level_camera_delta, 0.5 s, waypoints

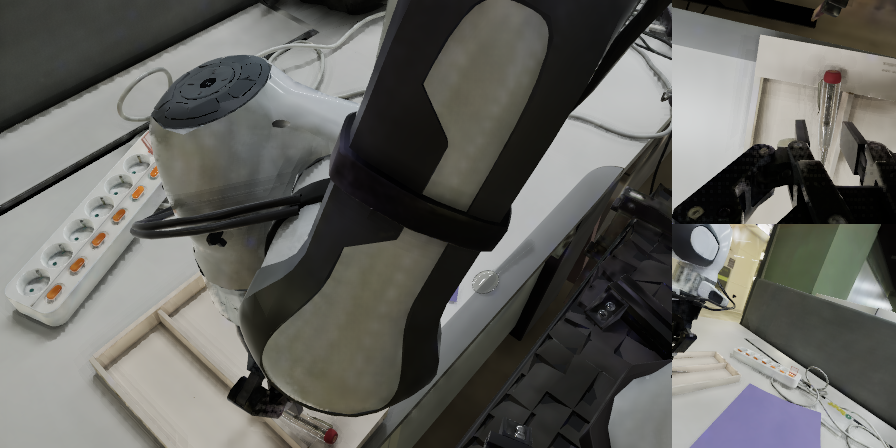R -33 532 231, 11 99 -7, -54 0 -84, 31. Camera 608, 0 77 64, 100 0 0

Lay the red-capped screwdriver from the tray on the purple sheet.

R503496483506499508501
